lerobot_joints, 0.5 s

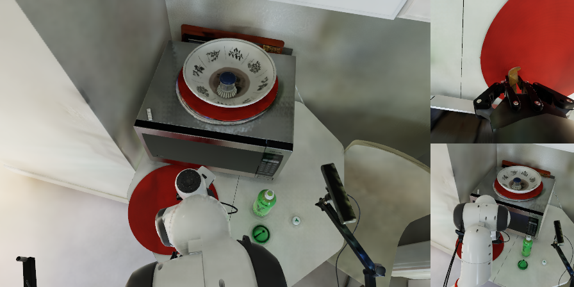R joints 0 32 0 -130 -12 171 14, 561 23 42, 16 -1 -99, 4 100 0, 24. Camera 252 -11 1028, 49 -7 -87, -13 -99 0
{"j1.pos": 0.3, "j2.pos": 32.4, "j3.pos": 0.5, "j4.pos": -130.0, "j5.pos": -11.8, "j6.pos": 171.4, "j7.pos": 14.0, "grip.pos": 29}

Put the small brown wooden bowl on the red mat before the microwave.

{"j1.pos": 1.4, "j2.pos": 36.9, "j3.pos": -0.5, "j4.pos": -127.4, "j5.pos": -11.7, "j6.pos": 174.6, "j7.pos": 14.8, "grip.pos": 0}
